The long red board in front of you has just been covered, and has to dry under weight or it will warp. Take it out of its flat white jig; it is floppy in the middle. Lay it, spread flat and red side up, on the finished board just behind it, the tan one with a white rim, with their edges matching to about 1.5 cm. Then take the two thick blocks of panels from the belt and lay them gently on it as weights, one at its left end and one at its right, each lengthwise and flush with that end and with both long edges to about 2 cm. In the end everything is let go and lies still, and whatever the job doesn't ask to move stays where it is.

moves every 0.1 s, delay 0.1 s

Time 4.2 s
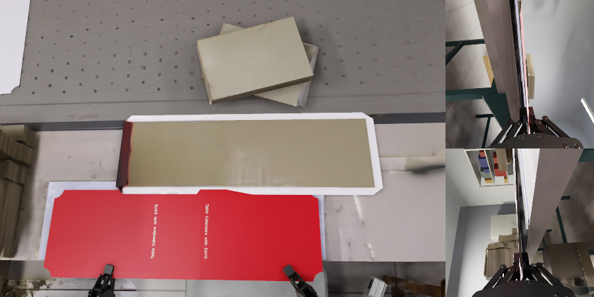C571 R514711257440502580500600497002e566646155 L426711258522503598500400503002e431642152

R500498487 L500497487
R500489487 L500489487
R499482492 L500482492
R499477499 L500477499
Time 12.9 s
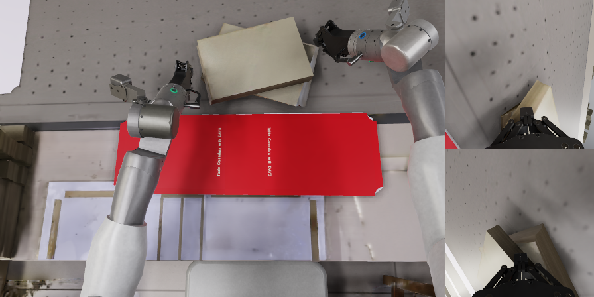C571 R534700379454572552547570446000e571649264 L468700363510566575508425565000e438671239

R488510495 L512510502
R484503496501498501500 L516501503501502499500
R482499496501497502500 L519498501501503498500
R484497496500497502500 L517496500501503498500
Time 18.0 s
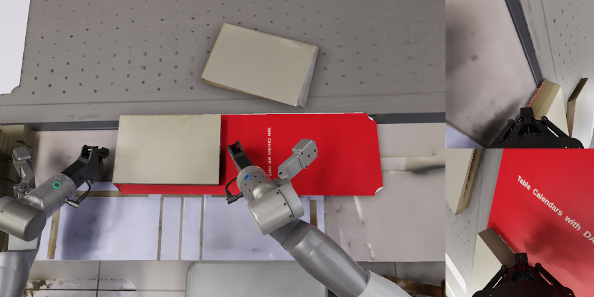C571 R488708318469572562533569436000e566672224 L419708320529566569525425561000e402661196

hold
R502484501500502500500 L501484502500501500500
R503468503500503500500 L503468504500502501500
R514465516501505501500 L515464524500503502500
R526473526501507501500 L528472540500504501500
R536486533501508500500 L539482550500506500500e510515557
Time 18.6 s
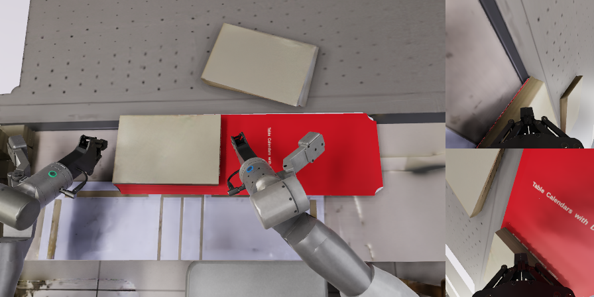C571 R494698323473573563528569433000e567672227 L425698327530568567529427562000e402662204

R538494534501507500500 L540492552500505500500e518515560
R540499534501506500500e515494512 L543495554500505500500
R539499535501507500500e514494513 L542496553500505500500
R540498536501507500500 L542495553500504500500
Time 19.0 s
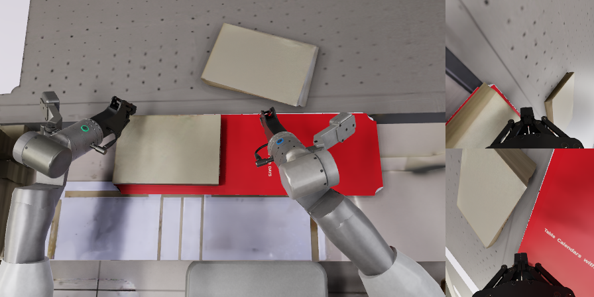C571 R509697335479573565522569431000e571670231 L441697346534570563534428561000e409665227

R539498535501506500500 L542496552499504500500
R540498535501507499500 L542496553499505500500
R539498535501507500500 L541496553499505501500
R538500535501507500500 L541497552499504501500
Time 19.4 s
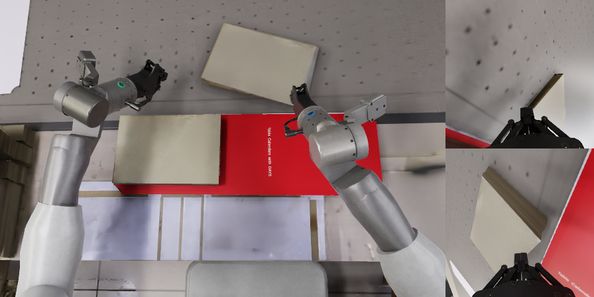C571 R525696348484572567516569429000e575667236 L457697366537571560538430561000e419661248

R540503534500507500500 L541498551499505500500
R531507527500505500500 L533503540499504500500
R525509522501504500500 L524507531500503501500
R512507511 L512506516
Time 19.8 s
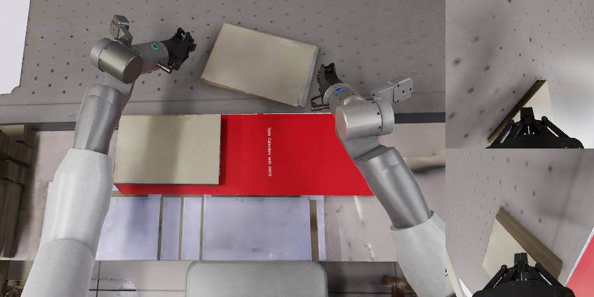C571 R538699358489572568510569428000e576665239 L471699381539572557541431559000e429653264

R505502504 L505500506
L500498502
L501498501
L501498501
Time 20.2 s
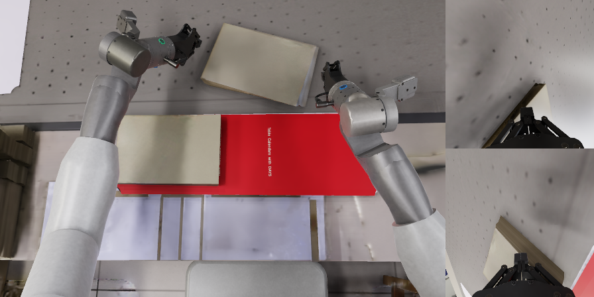C571 R539700359490572568510569428000e576665240 L472700383539573556542431559000e432650267

L501498501
L501498501
L501498501
hold
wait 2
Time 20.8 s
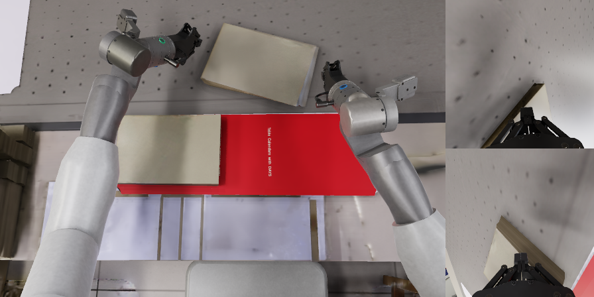C571 R539700359490572569510569429000e576665240 L472699383539572557542431559000e432650267

hold
R499510500 L501510500
R498520500 L501521500
R496526499 L503527497
R494525499 L505525496
R491517501 L509518495
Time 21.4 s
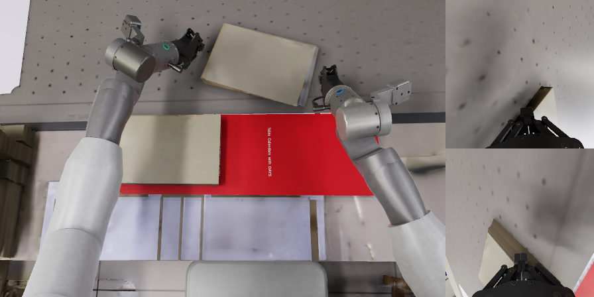C571 R538707360490572569510570429000e574666240 L474706383540572557542430558000e433651267

R487511502 L511513493
R484501502 L516506494499501499500
R483497501501498501500 L519502494499503498500
R484495500501497502500 L517499495500503498500
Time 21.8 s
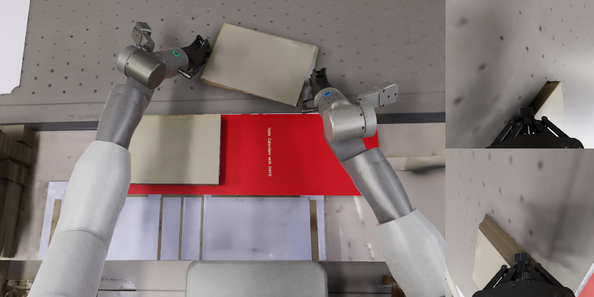C571 R534710361490572569510569429000e571666241 L478709381540572557542430558000e435652267

R482494500501497502500 L519498495500503497500
R483483500501497502500 L518487496500503497500
R483472500502497502500 L518476497500503497500
R485456502503497502500 L518459499502503496500
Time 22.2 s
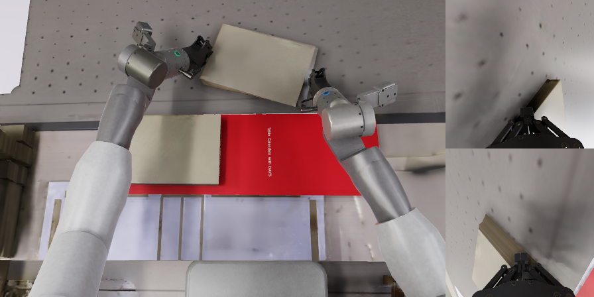C571 R533707360490572568510569428000e571666241 L478706381539573556543432559000e435652266

R486448502502497502500 L518450499502503496500
R486462503503497502500 L518465499502503496500
R485480502503497502500 L518484499501503497500
R485493499501497502500 L518495497500503497500
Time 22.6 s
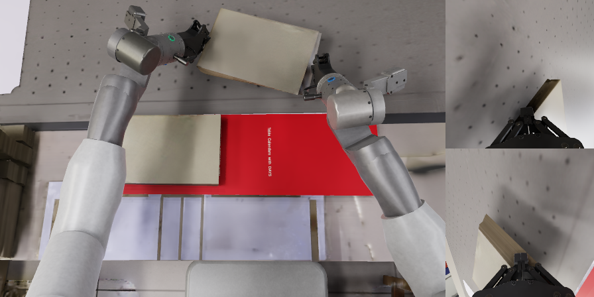C571 R534696361490572569510570429000e573664243 L478695381540572557542431559000e434651266

R485493499501497502500 L518495497501503497500
R486494499501497502500 L519495497501503497500
R486494499501497502500 L518495497501503497500
R485494499501497502500 L518496497501504497500
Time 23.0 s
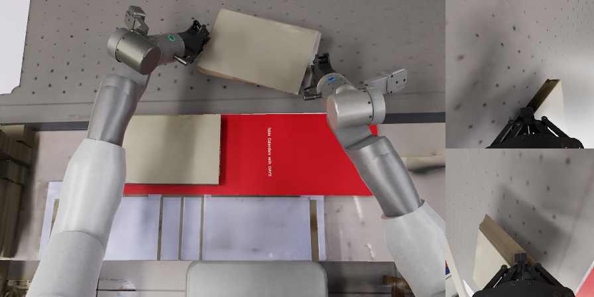C571 R534695361490572569510570429000e573664243 L478695381540572557542431559000e434652266

R485494499501497502500 L518496497501504497500
R492494489501496502500 L527496483500503497500
R498494479501494503500 L535496469500502496500
R507495469501493503500 L543497454500501496500
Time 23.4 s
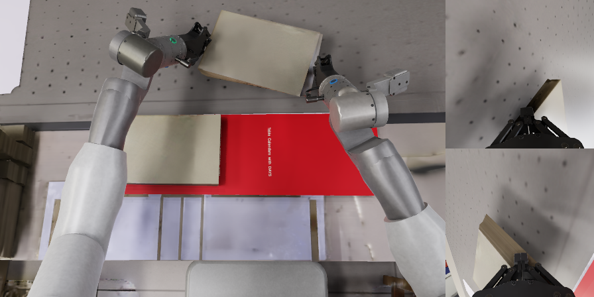C571 R536695357489572569511570429000e576665239 L480695376539572557541431559000e434656262

R511496463501492503500 L545497446500500496500
R514497460500492502500 L548496443501500496500
R515498460500493502500 L549497442501500496500
R515497461501493502500 L549497441500500496500
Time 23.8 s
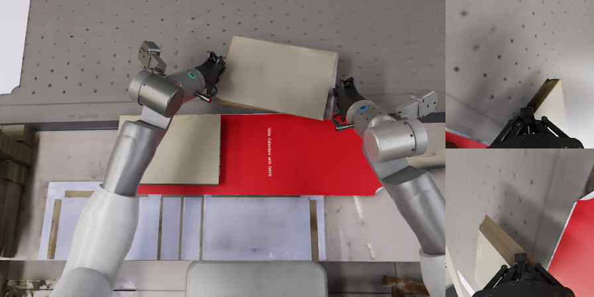C571 R547695343484572568515570430000e587665225 L489695357535572560537430562000e434666247

R515497461501493502500 L548497441500501497500e502516466
R515497461501493502500 L548496442500501497500e501512469
R513497460500492503500 L545497441500501497500
R513501460500492503500 L545501441499500497500
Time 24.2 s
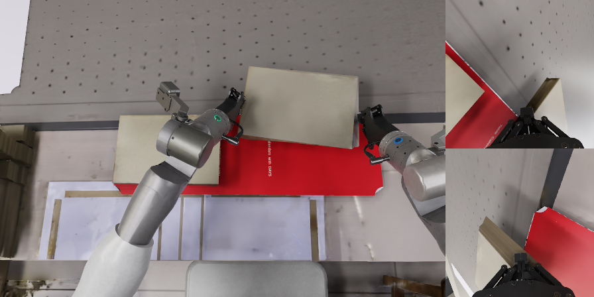C571 R558695328480572567519570431000e597661209 L499695337531572563533430564000e434672234

R514504462501493502500 L546504441499500496500
R508518469500495502500e503491463 L540516453499501496500e503506473
R502528476500495503500e495498472 L532527465499502497500e498503478
R493528486499496503500 L520528479499503499500
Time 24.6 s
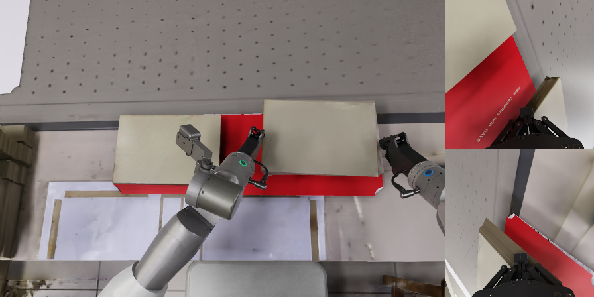C571 R566702317478571567522570432000e602656196 L507701321528571564529430565000e435675224

R492524492499498502500 L514525487498503498500
R493512498500499502500 L505514495499501499500
R497506498500499501500 L500507497
R501502499500500500500 L497504499500500500500
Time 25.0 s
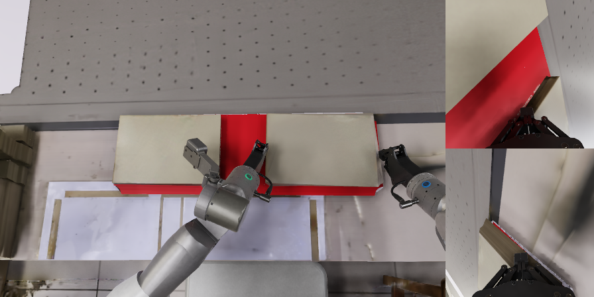C571 R568709316478572566522570432000e600656193 L508708319529572563529430565000e434675221

R505502500499501499500 L493505500499499501500
R511500500 L487502499e489498502
R516497500 L482499500e485497500
R512498499 L488498501
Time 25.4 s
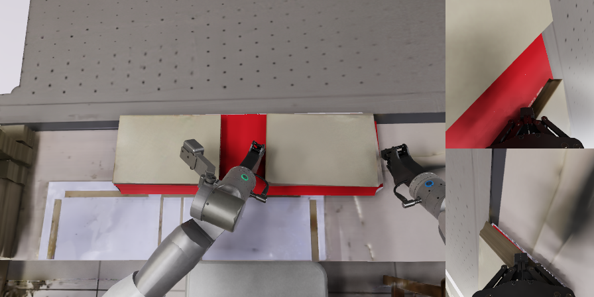C571 R571708316478572566522569431000e601656193 L505708319528572563529431566000e432675221

R505501498 L495500500
R501502498 L498501499
L498502499
L498502499
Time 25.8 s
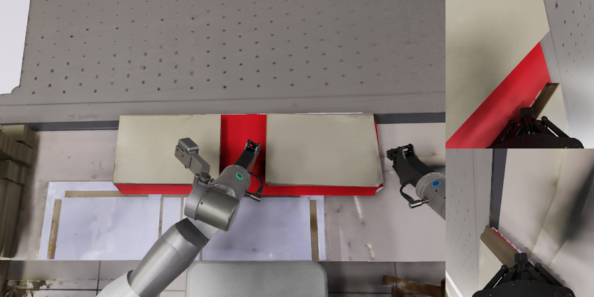C571 R572708316479572566522569431000e602655193 L504707319528572563529431566000e430675221

L498502499
L498502499
hold
hold
hold
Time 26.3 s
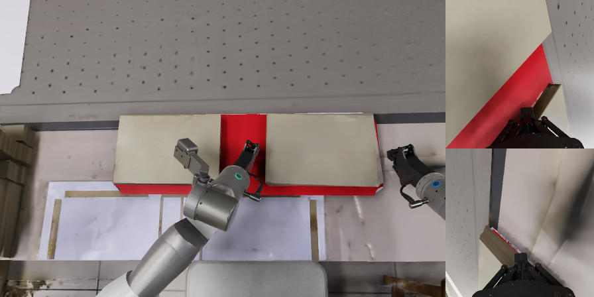C571 R572708316479572566522569431000e602654192 L503708319528572563529431566000e430675220

hold
R500487500503500501500 L500487500502500499500
R500473500505501501500 L500473501505500498500
R506460495508502503540 L494460503509500497540
R512455488511502504540 L488455503511499496540
R522459479512503503540e486488453 L479457504513499495540
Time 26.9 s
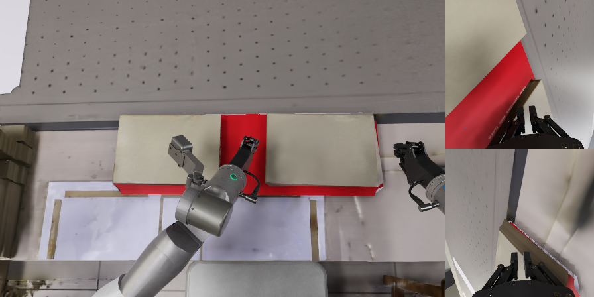C571 R574693314478563574518577439028e600651184 L501694320531564570526423559028e426674218

R527465473512504504537e476488448 L473461505513500495537
R527472475511504504524 L474471504511500496524
R523478479509503503512 L478475504509499497512e489496481
R513489488504502502500 L489488501505500498500e498499487
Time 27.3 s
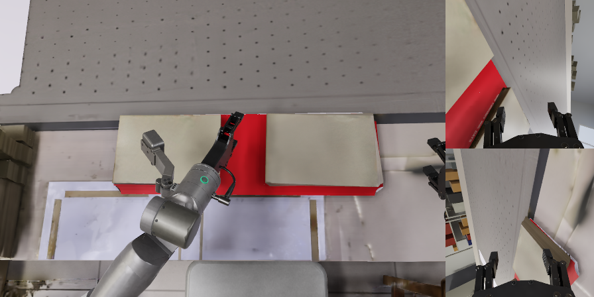C571 R583681305478549584513587453065e594647170 L492681322535550579521414546064e419672213

R505498495e493500494 L496496501
Re495503499
hold
hold
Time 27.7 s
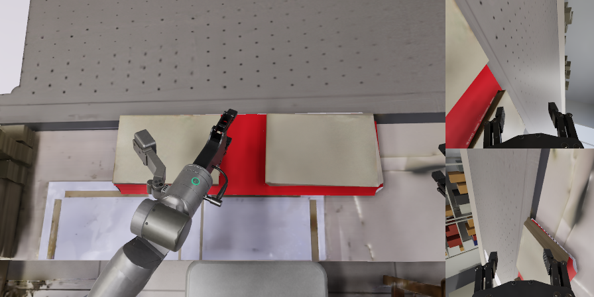C571 R584680303478549585511587453065e592646166 L491680322536548580520413544064e418672210

hold
hold
hold
hold
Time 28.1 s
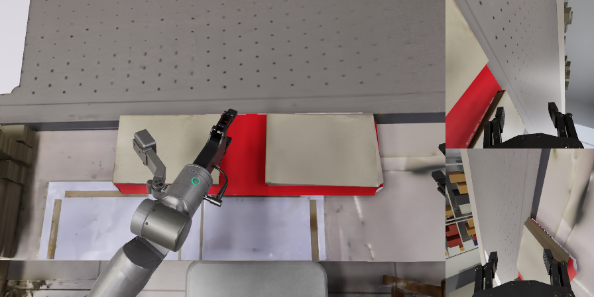C571 R584680303478549585512587453065e592646166 L491680322536548580520412544064e418672210

hold
hold
hold
hold
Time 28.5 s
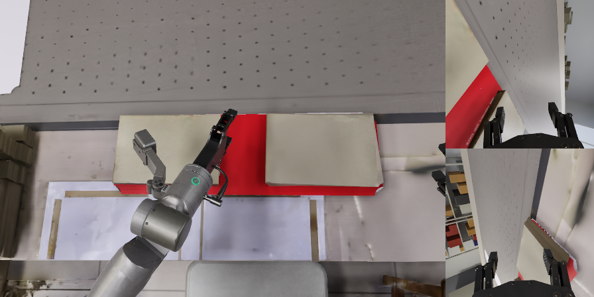C571 R584680303478549585512587453065e592646166 L491680322536548580520412544064e418672210

hold
hold
hold
hold
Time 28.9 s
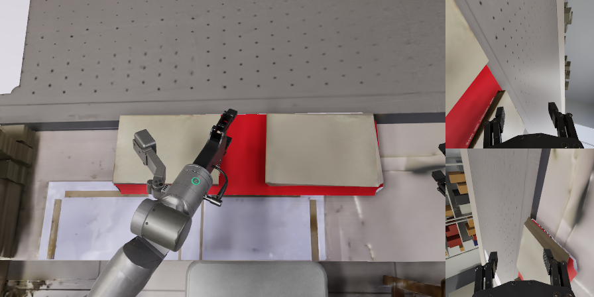C571 R584680303478549585512587453065e592646166 L491680322536548580520412544064e418672210

done
